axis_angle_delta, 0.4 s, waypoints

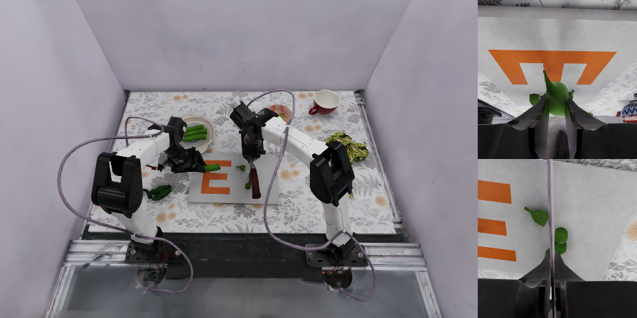R 318 -16 109, 29 9 -95, 9 -99 -7, 2. L 295 163 73, 2 -29 -96, 100 4 1, 16. Camera -198 2 934, 53 2 -85, 2 -100 -2

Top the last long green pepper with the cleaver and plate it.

right position: 1.6 -13.9 -0.7; rotation: -0.57 -0.22 -0.80 7.7; gripper: 0.0
left position: 13.1 5.6 1.9; rotation: 0.08 -0.30 0.95 11.7; gripper: 0.0
